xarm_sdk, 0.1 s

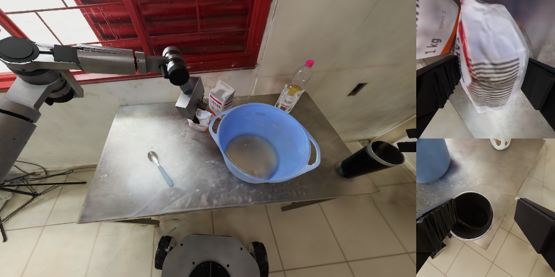R 548 -574 218, 41 39 -82, 64 -77 -5, 72. L 740 77 94, 19 -15 -97, -93 29 -22, 64. Base. Head 3 57. Camera 298 1 579, 54 5 -84, 5 -100 -2
right.set_servo_cartesian([548.2, -573.6, 217.8, -176.4, -34.5, 37.5])
right.set_gripper_position(850)
left.set_servo_cartesian([740.1, 76.9, 93.5, -167.0, -5.2, -108.2])
left.set_gripper_position(760)
base.move(0.0, 0.0, 0.0)
head.move(2.9, 57.3)

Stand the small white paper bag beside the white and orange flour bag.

right.set_servo_cartesian([548.2, -573.7, 217.9, -176.4, -34.5, 37.5])
left.set_servo_cartesian([740.3, 76.9, 93.6, -167.0, -5.2, -108.2])
left.set_gripper_position(850)
